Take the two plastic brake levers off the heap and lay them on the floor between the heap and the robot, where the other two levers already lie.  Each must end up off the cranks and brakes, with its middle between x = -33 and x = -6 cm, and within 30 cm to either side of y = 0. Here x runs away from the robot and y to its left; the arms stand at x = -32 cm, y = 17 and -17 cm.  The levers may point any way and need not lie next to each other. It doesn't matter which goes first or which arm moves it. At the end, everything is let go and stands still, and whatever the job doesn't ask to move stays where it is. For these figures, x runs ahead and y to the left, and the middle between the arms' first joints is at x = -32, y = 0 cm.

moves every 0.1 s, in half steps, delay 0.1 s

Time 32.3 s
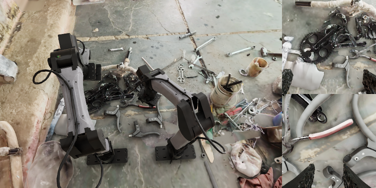C558 R512695358492600500582506443041 L442642362497588548600499509094

R526476539467578522500
R526478541467580522500
R525484547467578522500
R522490551467576522500
R517498546469564521500
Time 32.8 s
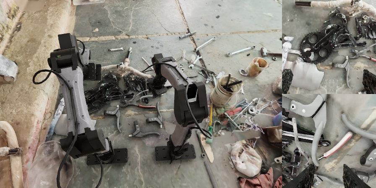C558 R520694371477597494544505410041 L442642362497588548600499509094

R512506540472554519500
R500510520478538516500
R491512507485524510500
R488500499489514507500
R488494499493508505500
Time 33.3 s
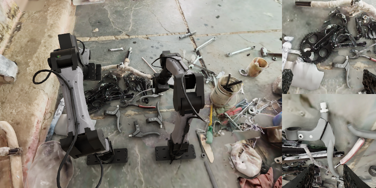C558 R523698379468594491519497402041 L442642362497588548600499509094

R490494497493506505500
R490492497495506506500
R490490497495504506500
R492490497495504506500
R493492495496504504500
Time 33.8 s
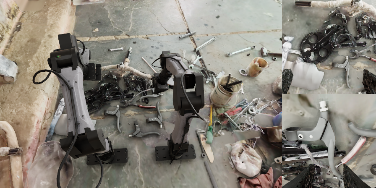C558 R522698379467594491517496401041 L442642362497588548600499509094

R494492495
R499494494
R499496494
R499498490
R501500490
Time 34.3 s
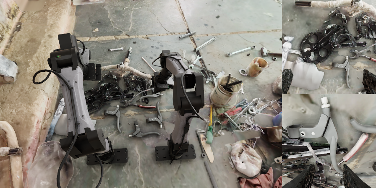C558 R522697380465593491515496401041 L442642362497588548600499509094

R501500492
R500500496
hold
hold
hold
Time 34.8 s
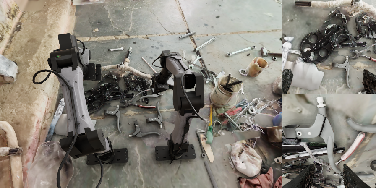C558 R522697378465593489515494401041 L442642362497588548600499509094

hold
R496510500500498496500
R494518499499496492500
R490534499496494479500
R492548499496494467500
R496558502496496461500
R503560508501496460500
R508560515505500470500
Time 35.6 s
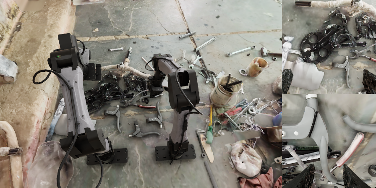C558 R517704375476595481519485403041 L442642362497588548600499509094

R510560519508502479500
R512550517510502487500
R513546512507502489500
R511534509507502491500
R509524509507500491500
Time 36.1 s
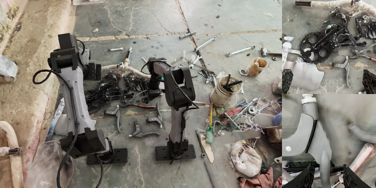C558 R517711376483597481518484403041 L442642362497588548600499509094

R509518507507500491500
R511516505507500491500
R511516505505500493500
R512516503505500493500
R509512505505500493500
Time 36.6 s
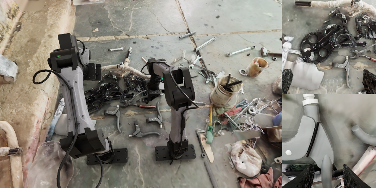C558 R517713376484597482518485403041 L442642362497588548600499509094

R507508505505500494500
R504504504
hold
hold
hold
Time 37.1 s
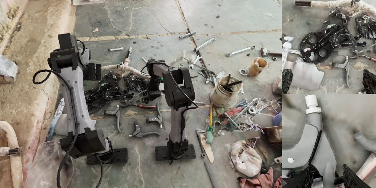C558 R518714377487598484517487402041 L442642362497588548600499509094

hold
hold
R498498498498500502493
R500498498498500502493
R500498498498500502495
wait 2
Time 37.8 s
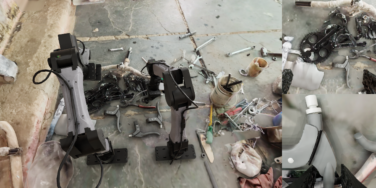C558 R518714377487598484517487402035 L442642362497588548600499509094

hold
R498498498498500500493
R498498498500500500493
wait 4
R500498498500500500494
R500498498500500500494
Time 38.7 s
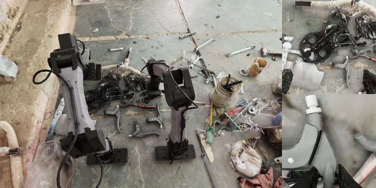C558 R518714377487598484517487402027 L442642362497588548600499509094

hold
hold
hold
hold
R500498498498500500476
R500498498500500500476
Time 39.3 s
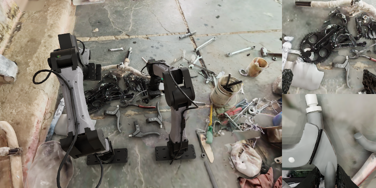C558 R518714377487598484517487402023 L442642362497588548600499509094

R500498498500500500481
R500498498500500500481
R500498498500500500481
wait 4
R504492496
R509486493
R518466486
R529448479
R538426470
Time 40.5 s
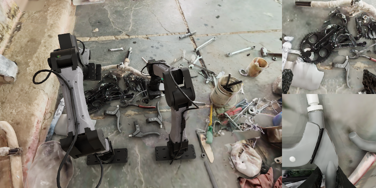C558 R519713375487598483517485403019 L442642362497588548600499509094

R544414463
R542424452
R536438446
R527464453
R522478464
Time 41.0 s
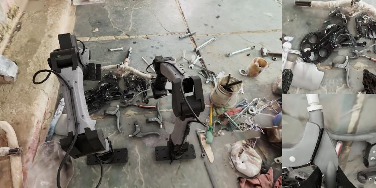C558 R524699368486598485516487402019 L442642362497588548600499509094

R516490484
R511494495
R510494503
R509494505
R507492505
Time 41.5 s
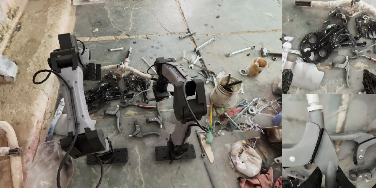C558 R526698364487598482517485403019 L442642362497588548600499509094

R509492505
R507494505
R506496505
hold
hold
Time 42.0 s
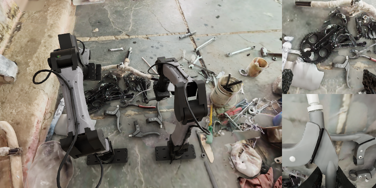C558 R526697364486598484517486403019 L442642362497588548600499509094

hold
R511500493500498498490
R520500484502496496490
R542500463507490493490
R560500446511484489490
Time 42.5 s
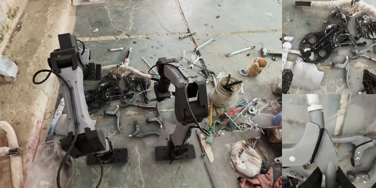C558 R528697362487598483519486403019 L442642362497588548600499509094

R580506435518472484490
R590514434525464479490
R589532442529458477490
R584542455529458475490
R571554476529462477490
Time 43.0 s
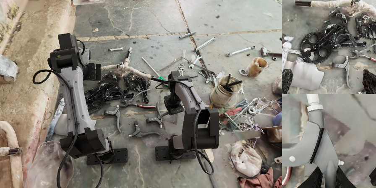C558 R544700342498599490532491406018 L442642362497588548600499509094

R561562491526466481490
R545564507522474486490
R536562522519482490490
R522552535519486492490
R517546542519492494490
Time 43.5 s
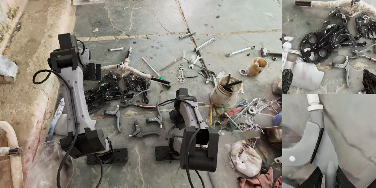C558 R553711332506600494544492411018 L442642362497588548600499509094

R513534544517494494490
R512528540515498496490
R510516537515498496490
R508508533513500495490
R507506529508500497490
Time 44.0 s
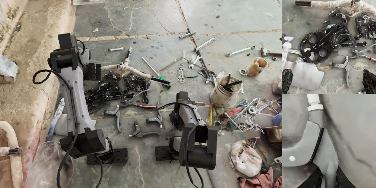C558 R555718334507600499547496412018 L442642362497588548600499509094

R507506527508500497490
R507506527508500497490
R507506527508500497490
R507506527508500497490
R507506527508500497490
R505502513502500498524
R502500498496500502524
R502486500496500502520
R498474504
R499436508
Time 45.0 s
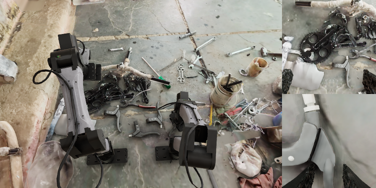C558 R555718333508600497548494412041 L442642362497588548600499509094

R501402512
R510372515
R519362508
R532390504492498503527
R540418504490496503527
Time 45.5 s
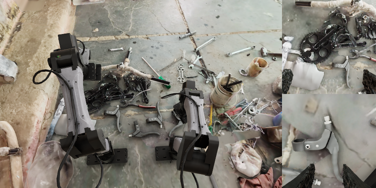C558 R559697338509600502546498411047 L442642362497588548600499509094

R534460502487494505540
R525480507489492505526
R511490507496492504514
R503492510500494504500
R499492510
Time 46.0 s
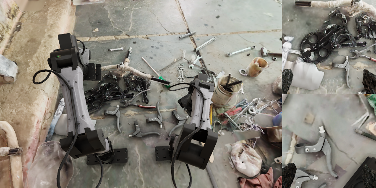C558 R565690339508600497547494412092 L442642362497588548600499509094

R499492512
R499492512
R497492512
R497492510
R495496507
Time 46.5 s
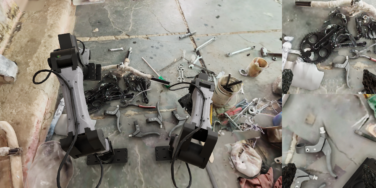C558 R566690339508600497548494412092 L442642362497588548600499509094

R496498504
R496500502
hold
hold
hold
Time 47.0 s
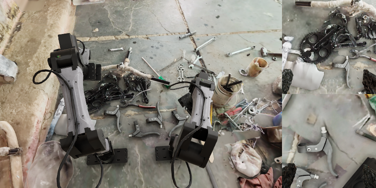C558 R565689340507600498548494412092 L442642362497588548600499509094

hold
hold
hold
hold
hold
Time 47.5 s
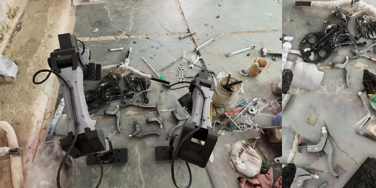C558 R565689340507600498548495412092 L442642362497588548600499509094

hold
hold
hold
hold
hold
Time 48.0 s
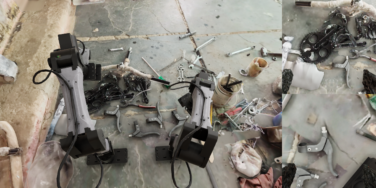C558 R565689340507600498548495412092 L442642362497588548600499509094

hold
hold
hold
hold
hold
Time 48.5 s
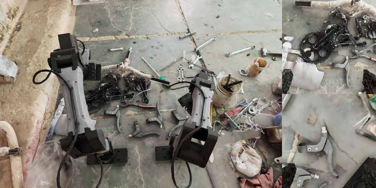C558 R565689340507600498548495412092 L442642362497588548600499509094

done
